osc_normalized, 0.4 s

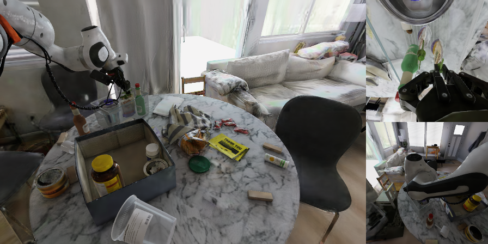R 791 259 124, 34 -2 -94, 7 100 0, 15. Camera 230 -506 551, 67 47 -57, 57 -82 0

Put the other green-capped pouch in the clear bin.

[-0.004, -0.001, -0.001, 0.000, 0.000, 0.000, 1.00]
